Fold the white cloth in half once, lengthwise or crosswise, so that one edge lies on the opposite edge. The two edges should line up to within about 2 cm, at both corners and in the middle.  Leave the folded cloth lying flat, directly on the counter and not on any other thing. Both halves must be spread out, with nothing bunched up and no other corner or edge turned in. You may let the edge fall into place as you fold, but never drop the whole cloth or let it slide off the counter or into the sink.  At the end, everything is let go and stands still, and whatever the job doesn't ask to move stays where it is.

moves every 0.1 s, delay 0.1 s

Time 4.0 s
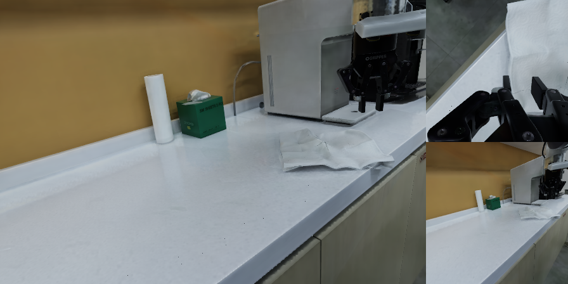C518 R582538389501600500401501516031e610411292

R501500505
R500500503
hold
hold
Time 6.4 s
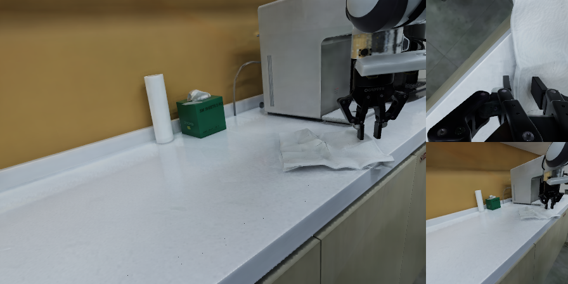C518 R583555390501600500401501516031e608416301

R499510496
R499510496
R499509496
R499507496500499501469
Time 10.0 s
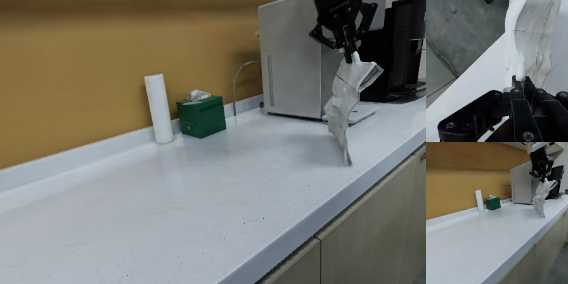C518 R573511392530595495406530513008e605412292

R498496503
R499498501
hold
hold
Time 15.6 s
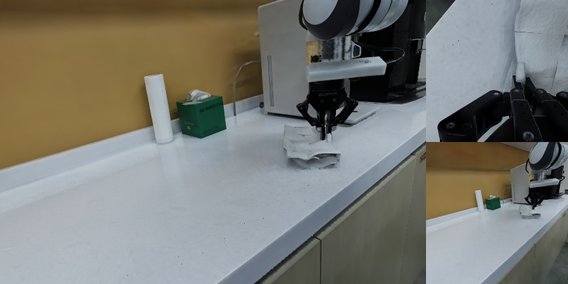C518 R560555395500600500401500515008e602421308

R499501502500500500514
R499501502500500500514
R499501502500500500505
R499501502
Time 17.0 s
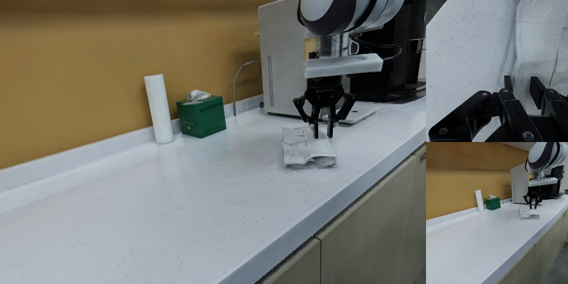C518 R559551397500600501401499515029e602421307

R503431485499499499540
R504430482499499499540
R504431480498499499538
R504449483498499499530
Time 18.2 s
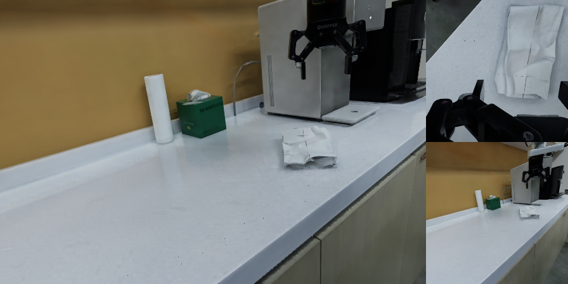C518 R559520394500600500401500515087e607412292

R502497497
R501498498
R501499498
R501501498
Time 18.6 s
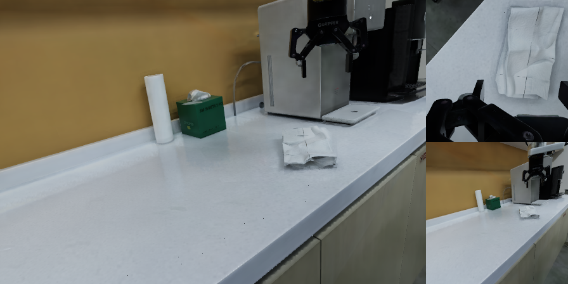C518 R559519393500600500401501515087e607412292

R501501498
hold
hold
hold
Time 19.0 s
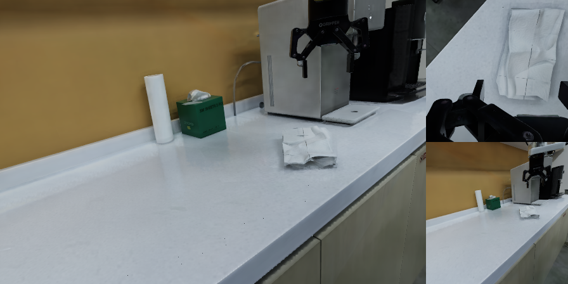C518 R559520392501600499401501515087e607411291

hold
hold
hold
hold
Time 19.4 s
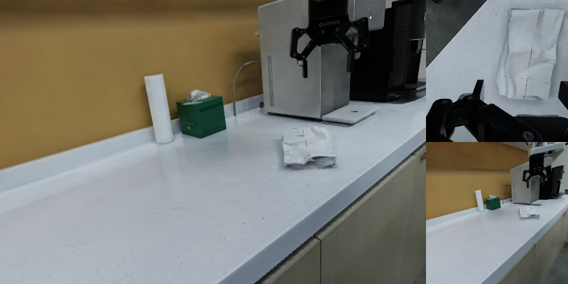C518 R559519392501600499401501515087e608411291

hold
hold
hold
hold
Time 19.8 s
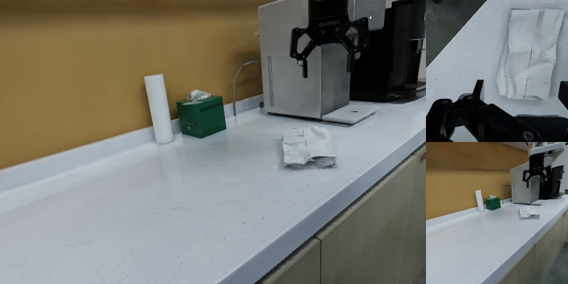C518 R559519392501600499401501515087e608411291

hold
hold
hold
hold
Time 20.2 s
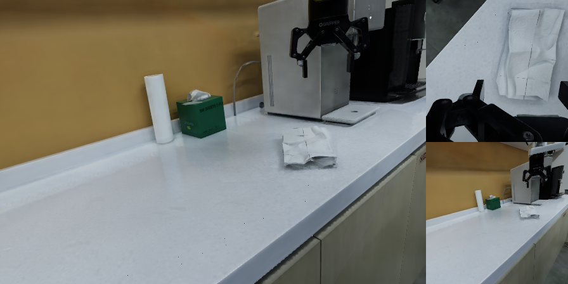C518 R559519392501600499401501515087e608411291

done
